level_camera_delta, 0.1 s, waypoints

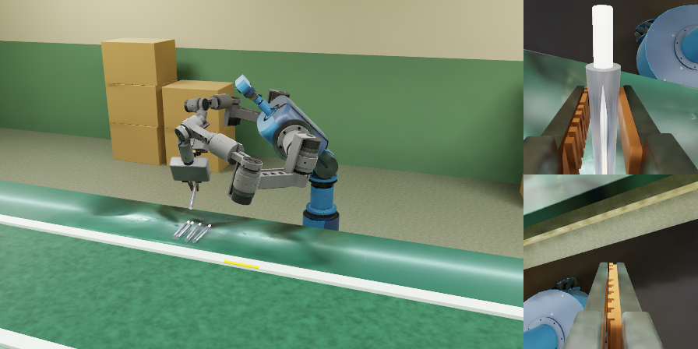R -308 702 2035, -17 79 -59, -83 21 52, 0. L -257 702 1775, 5 87 50, 99 1 -10, 14. Base. Camera 818, 0 34 94, 100 0 0

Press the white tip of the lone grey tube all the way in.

R514493423488480514500 L500500500500500500486 B500500500
